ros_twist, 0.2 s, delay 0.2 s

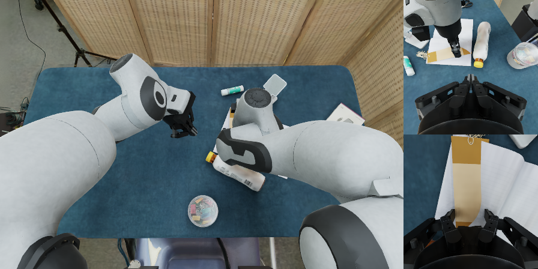R 548 -157 21, 0 0 -100, -5 -100 0, 65. L 538 17 145, -18 -48 -86, -95 32 1, 1. Camera 245 -13 868, 36 0 -93, 0 -100 0

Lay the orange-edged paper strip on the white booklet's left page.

right_twist: {linear: {x: 0.000, y: 0.000, z: 0.000}, angular: {x: 0.00, y: 0.00, z: 0.00}}
right_gripper: {position: 0.085}
left_twist: {linear: {x: 0.091, y: -0.106, z: -0.062}, angular: {x: -0.17, y: 0.05, z: -0.15}}
left_gripper: {position: 0.000}
